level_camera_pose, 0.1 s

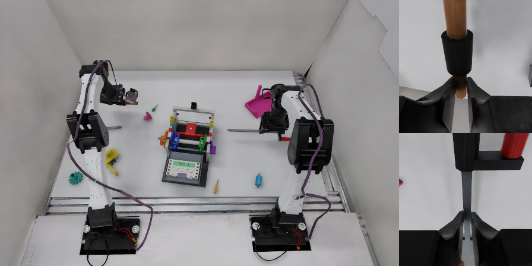R 270 871 551, 4 100 2, -4 3 -100, 9. L -406 867 707, 10 97 24, -6 25 -97, 17. Camera 946, 0 85 53, 100 0 0
R568718388504600502496503400009 L399717427510597524494525403017

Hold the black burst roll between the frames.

R561715389505600500488501401000 L407706426510595529497530405000
